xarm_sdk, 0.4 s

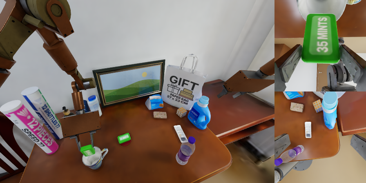R 496 -446 362, 31 16 -94, 13 -98 -13, 84. L 331 238 202, -61 -18 -77, 29 -96 0, 48. Base. Camera 71 2 716, 79 0 -61, 0 -100 0
right.set_servo_cartesian([496.1, -445.6, 361.6, -172.2, -18.8, 4.8])
right.set_gripper_position(847)
left.set_servo_cartesian([331.0, 238.3, 202.2, -179.9, 39.2, 16.6])
left.set_gripper_position(488)
base.move(0.0, 0.0, 0.0)

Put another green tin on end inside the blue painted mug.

right.set_servo_cartesian([496.0, -445.8, 361.5, -172.3, -18.8, 4.9])
right.set_gripper_position(846)
left.set_servo_cartesian([330.4, 238.0, 178.3, -180.0, 39.1, 16.4])
left.set_gripper_position(376)
